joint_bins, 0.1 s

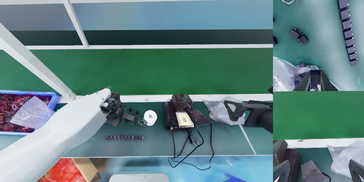R joints 29 -44 -5 126 -55 -32 -27, 470 -360 257, 83 -1 -56, -2 -100 -1, 89. L joints 22 33 -50 -97 -51 24 86, 469 116 84, 0 0 -100, -93 36 0, 14. Camera 305 23 605, 54 0 -84, -1 -100 0

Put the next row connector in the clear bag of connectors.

128 128 128 128 128 128 128 255 127 130 135 130 130 139 128 0
